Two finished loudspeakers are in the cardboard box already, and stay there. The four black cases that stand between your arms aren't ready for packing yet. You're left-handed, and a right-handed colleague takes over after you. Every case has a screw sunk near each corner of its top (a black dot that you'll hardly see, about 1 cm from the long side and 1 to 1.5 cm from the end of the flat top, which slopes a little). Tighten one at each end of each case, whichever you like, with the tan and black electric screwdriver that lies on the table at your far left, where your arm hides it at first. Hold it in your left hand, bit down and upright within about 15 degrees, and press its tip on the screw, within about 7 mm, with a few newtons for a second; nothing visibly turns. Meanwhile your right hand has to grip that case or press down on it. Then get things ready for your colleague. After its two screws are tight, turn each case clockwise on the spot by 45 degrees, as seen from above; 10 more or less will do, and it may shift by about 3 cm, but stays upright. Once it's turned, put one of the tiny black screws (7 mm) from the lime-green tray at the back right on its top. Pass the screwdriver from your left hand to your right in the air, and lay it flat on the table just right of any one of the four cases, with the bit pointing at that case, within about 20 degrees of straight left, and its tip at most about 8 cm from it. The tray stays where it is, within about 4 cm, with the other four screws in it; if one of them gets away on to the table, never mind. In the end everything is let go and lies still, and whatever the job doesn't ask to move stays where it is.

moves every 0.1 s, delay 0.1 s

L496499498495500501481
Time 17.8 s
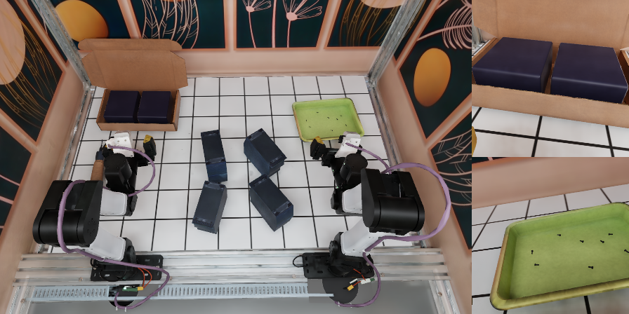C560 R578708391497519598599515500093 L417705389488518598599496513093

L492498495491499503481
L481492490479499505490
L474486487471499508500
L467487481457501508500
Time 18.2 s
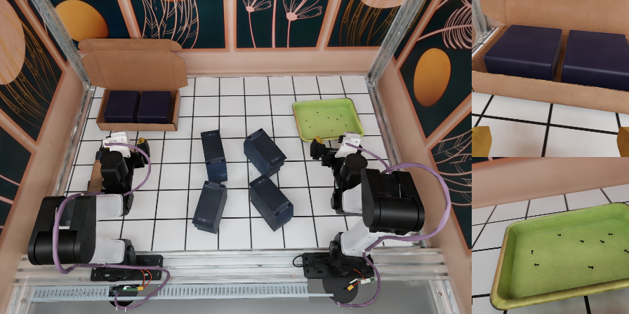C560 R578708391497519598599515500093 L413703387484528595599500516074

L466502470444503506500
L465518457432506500500
L463518446426508494500
L466514442429510488500
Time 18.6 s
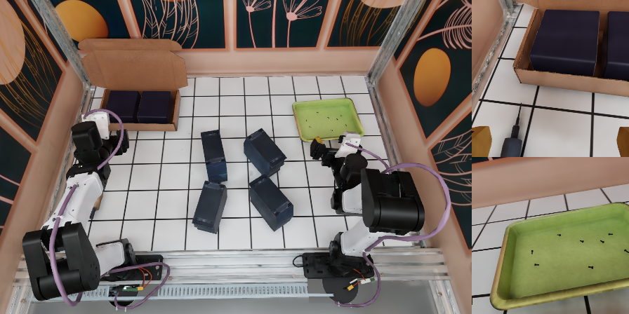C560 R578708391497519598599515500093 L400694386478557579598512518074

L472511438432511483500
L486510441444511481500
L500509446456510481500
L513509455470509485500
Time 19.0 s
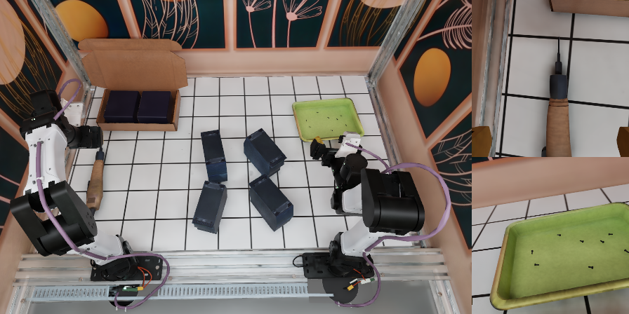C560 R578708391497519598599515500093 L386694380484588544599512511074

L518506467482507489500
L515502479490505492500
L510499488494503494500
L507497492496503495500
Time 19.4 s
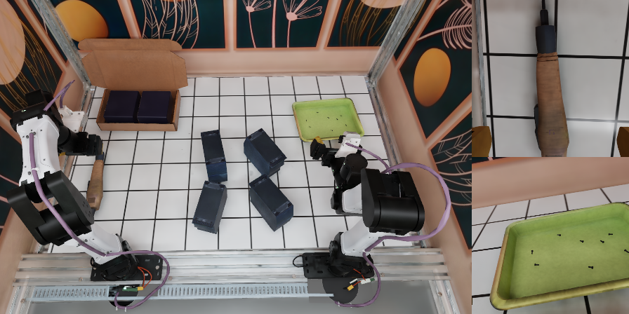C560 R578708391497519598599515500093 L387696370496597524600504504074

L506497494497502496500
L504498495498502497500
L503500496498501498500
L502500498
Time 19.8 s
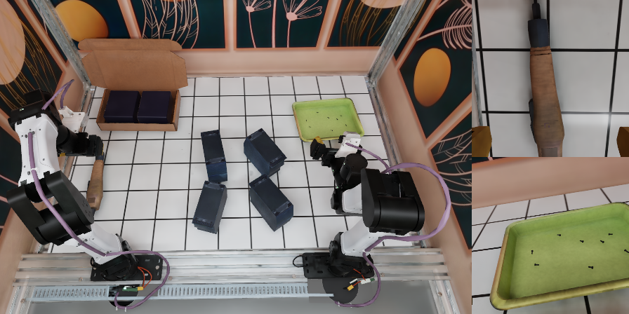C560 R578708391497519598599515500093 L389696369499598522600501502074

hold
hold
hold
hold
